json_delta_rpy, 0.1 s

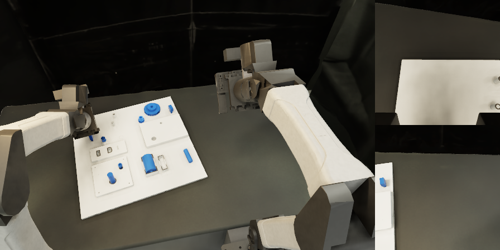R 331 -252 204, 71 0 -71, 0 -100 0, 74. L 444 197 47, 67 12 -73, 17 -98 -1, 23. Camera -123 -30 716, 63 -12 -77, -18 -98 0

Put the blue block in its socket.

{"left": {"position": {"x": -0.1, "y": 0.2, "z": -0.5}, "rotation": {"roll": -0.3, "pitch": 0.1, "yaw": -0.1}}}
